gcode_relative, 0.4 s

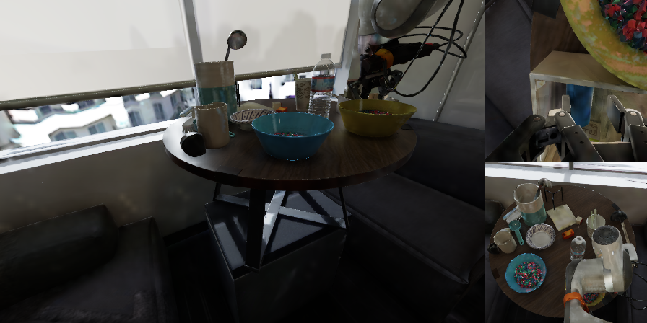R 491 -208 39, -4 -30 -95, 64 72 -25, 39. Camera 203 501 202, 73 -49 -47, -58 -82 -6

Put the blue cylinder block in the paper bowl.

G91 G1 X-4.3 Y-4.2 Z-2.0 A0.0 B0.0 C0.0 S38.9
